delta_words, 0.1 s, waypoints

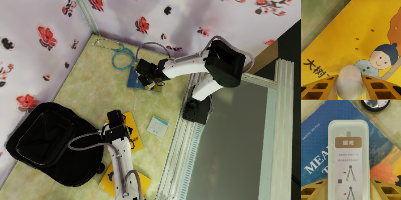R -27 726 379, -29 87 39, 78 -2 62, 41. L -141 726 42, -16 99 1, 35 5 93, 23. Camera 766, 0 95 32, 100 0 0

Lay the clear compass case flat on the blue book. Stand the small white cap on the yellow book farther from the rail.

R left 1 down 7 near 1 tipleft 1 close 5 L right 3 down 2 away 12 tipaway 2 cw 1 close 6
